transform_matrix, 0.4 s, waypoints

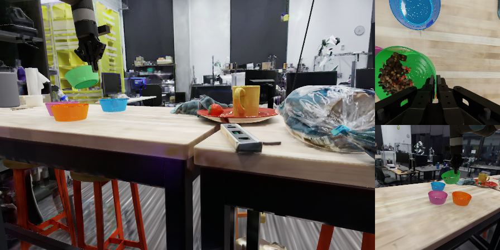R 526 104 179, -5 -17 -98, 8 -98 17, 3. Camera -182 -552 131, 91 37 -19, 38 -93 -1
matrix: 0.996 0.076 -0.048 0.526 0.066 -0.983 -0.170 0.104 -0.060 0.166 -0.984 0.179; gripper: 0.003

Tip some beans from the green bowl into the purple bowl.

matrix: 0.997 0.063 -0.047 0.531 0.071 -0.981 0.179 -0.042 -0.035 -0.182 -0.983 0.075; gripper: 0.000
